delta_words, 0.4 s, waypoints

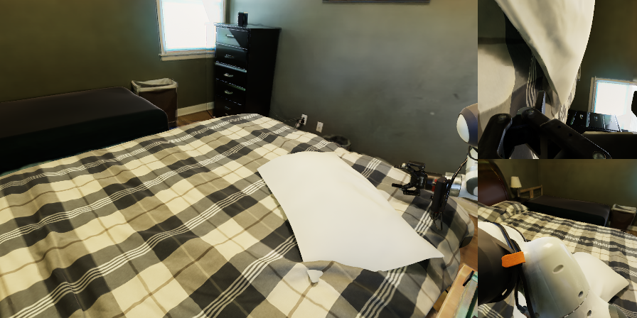R 694 568 869, -78 23 59, -19 -97 13, 88. Camera 747, 3 51 86, 100 -6 0

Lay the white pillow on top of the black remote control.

R left 5 up 9 near 11 tipleft 1
